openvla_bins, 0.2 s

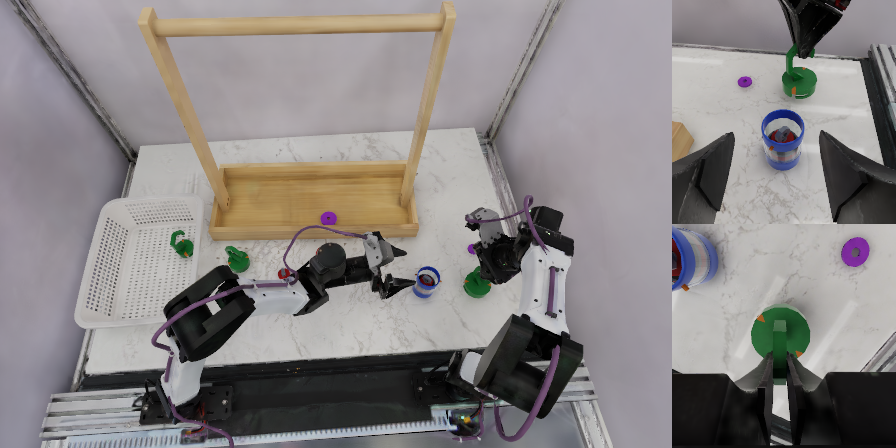R 349 112 910, -25 12 96, 82 -50 28, 10. L 158 97 878, 98 -17 10, 19 85 -49, 68. Camera 965, -1 -50 -87

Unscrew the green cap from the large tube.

127 133 133 126 128 128 0 128 124 122 130 129 127 202
